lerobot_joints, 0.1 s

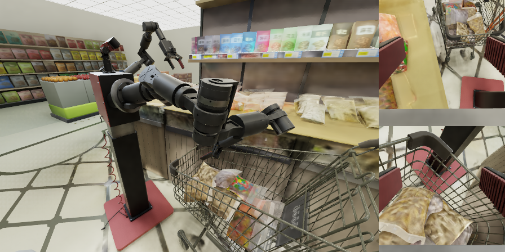R joints 49 -36 -45 -82 120 114 -150, 163 -538 -46, -35 64 -68, 60 72 36, 83. L joints -37 65 -26 -74 -113 80 -9, 365 -79 322, 8 -63 -77, -99 -13 -1, 84. Camera -266 -973 360, 58 71 -40, 78 -63 0
{"right_j1.pos": 49.1, "right_j2.pos": -36.1, "right_j3.pos": -45.4, "right_j4.pos": -82.5, "right_j5.pos": 119.5, "right_j6.pos": 114.3, "right_j7.pos": -149.9, "right_grip.pos": 97, "left_j1.pos": -37.4, "left_j2.pos": 65.3, "left_j3.pos": -26.1, "left_j4.pos": -73.6, "left_j5.pos": -113.0, "left_j6.pos": 79.8, "left_j7.pos": -9.2, "left_grip.pos": 98}

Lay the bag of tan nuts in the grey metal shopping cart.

{"done": true}
